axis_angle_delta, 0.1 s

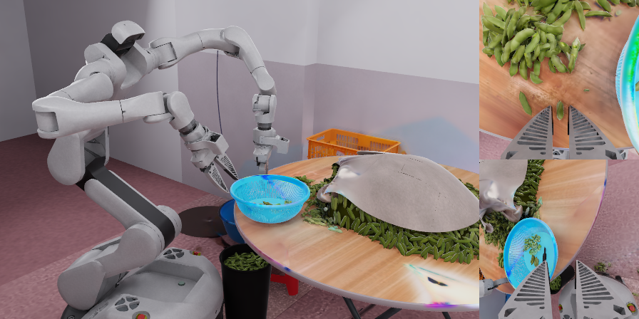R 465 -170 183, 37 40 -84, -21 -84 -50, 50. L 456 221 17, 0 0 -100, 11 -99 0, 29. Camera 1030 -1601 825, -33 88 -34, 94 35 0

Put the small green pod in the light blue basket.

right rotation: 0.69 0.72 0.05 0.1; gripper: 5.0
left position: 0.0 0.0 -0.2; gripper: 0.9
